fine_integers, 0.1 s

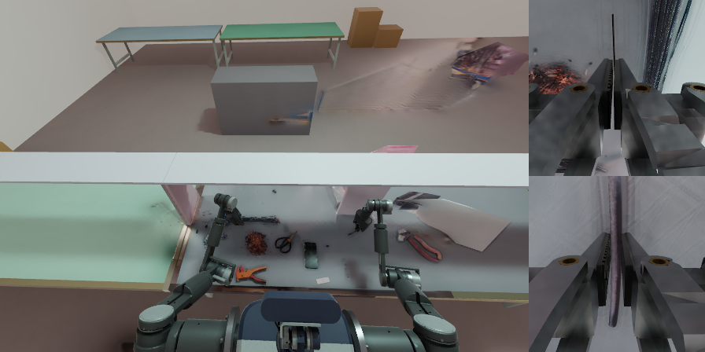R 595 -463 47, 14 -16 -98, -85 -53 -4, 8. L 603 250 76, 14 -21 -97, 99 2 14, 2. Camera -41 52 1238, 67 5 -74, 4 -100 -3
59548,-46335,4720,26691,-14919,3067,809,60301,24989,7601,20380,20439,-769,179

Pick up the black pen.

59189,-44904,5238,27296,-14181,3220,336,60558,25050,6867,20472,20332,-610,0
